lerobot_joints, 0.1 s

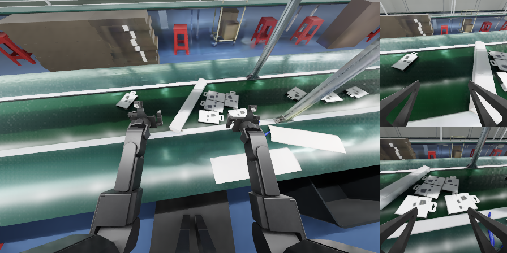R joints 5 4 -2 -105 -5 0 31, 550 -227 140, 93 0 -37, 0 -100 0, 99. L joints -4 -5 1 105 4 1 -32, 561 230 151, 93 1 -36, 1 -100 -2, 99. Torso joints 40. Base. Camera 219 23 588, 51 0 -86, 0 -100 0
{"right_j1.pos": 5.3, "right_j2.pos": 4.2, "right_j3.pos": -1.5, "right_j4.pos": -104.6, "right_j5.pos": -4.5, "right_j6.pos": 0.5, "right_j7.pos": 31.2, "right_grip.pos": 99, "left_j1.pos": -3.5, "left_j2.pos": -4.9, "left_j3.pos": 0.6, "left_j4.pos": 104.5, "left_j5.pos": 3.9, "left_j6.pos": 1.0, "left_j7.pos": -31.8, "left_grip.pos": 99, "t1.pos": 40.0, "forward.pos": 0.0, "left.pos": 0.0, "turn_left.pos": 0.0}

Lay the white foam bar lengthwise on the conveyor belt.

{"right_j1.pos": 5.3, "right_j2.pos": 4.2, "right_j3.pos": -1.5, "right_j4.pos": -104.6, "right_j5.pos": -4.5, "right_j6.pos": 0.5, "right_j7.pos": 31.2, "right_grip.pos": 99, "left_j1.pos": -3.5, "left_j2.pos": -4.9, "left_j3.pos": 0.6, "left_j4.pos": 104.5, "left_j5.pos": 3.9, "left_j6.pos": 1.0, "left_j7.pos": -31.8, "left_grip.pos": 99, "t1.pos": 40.0, "forward.pos": 8.9, "left.pos": -4.8, "turn_left.pos": 0.7}
